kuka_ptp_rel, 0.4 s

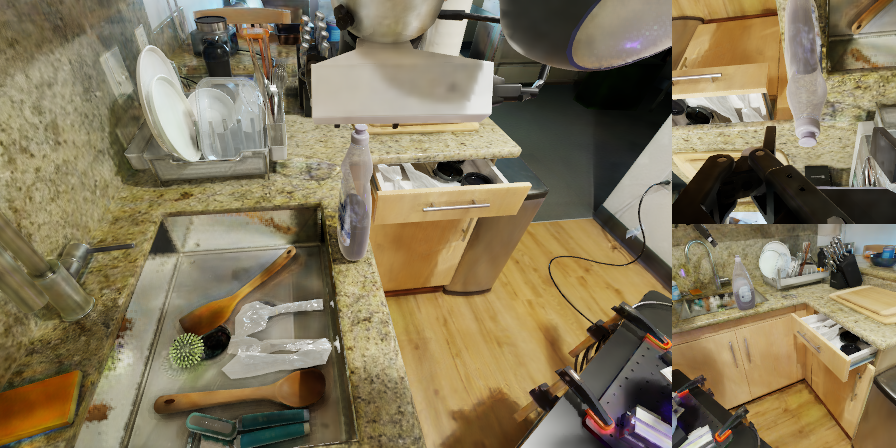R joints 29 12 16 -94 -37 107 89, 560 346 490, 42 -32 -85, 59 81 -2, 71. Camera 262 617 680, 58 -44 -68, -59 -81 2

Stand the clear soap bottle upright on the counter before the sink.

PTP_REL {A1 -0.05, A2 0.09, A3 -0.02, A4 0.04, A5 -0.14, A6 -0.07, A7 0.38}
GRIP(70.4)
